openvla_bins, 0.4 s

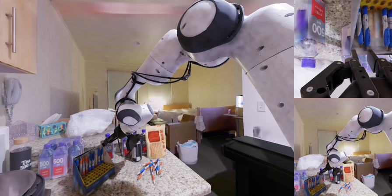R -239 264 640, -74 61 28, -33 3 -94, 23. Camera 417, -2 -100 1

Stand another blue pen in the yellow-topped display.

170 130 134 78 155 121 68
